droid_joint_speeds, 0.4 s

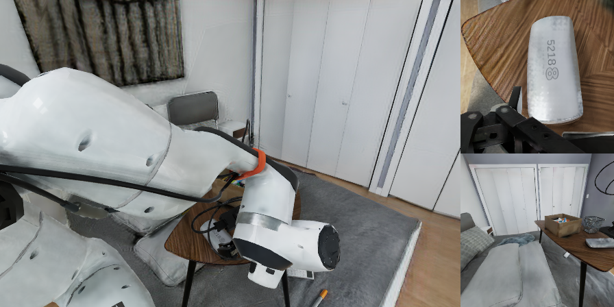R joints -8 -25 -33 -159 39 112 49, 324 -50 68, 25 75 -62, 95 -31 0, 88. Camera -73 -339 590, 72 53 -44, 58 -81 -3

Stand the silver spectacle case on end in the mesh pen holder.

[0.00, 0.00, 0.00, 0.00, -0.01, 0.00, 0.00, 0.00]
